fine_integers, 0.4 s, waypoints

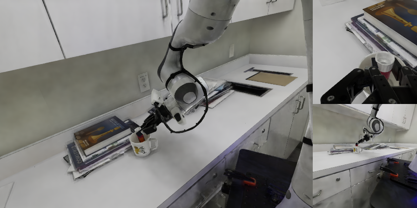R 580 -67 117, 71 50 -50, 54 -84 -8, 29. Camera 152 380 534, 52 -74 -43, -85 -51 -14
58008,-6706,11660,-23722,-6366,-13314,2910

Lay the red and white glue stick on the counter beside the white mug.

57752,-6546,20818,-23679,-6269,-13251,38
